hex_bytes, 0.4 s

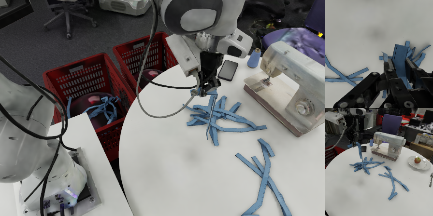R 118 487 471, -3 100 0, -30 -1 95, 21. Camera 843, 0 77 64, 100 0 0

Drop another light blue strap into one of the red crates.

8018057F77F9801802FFF
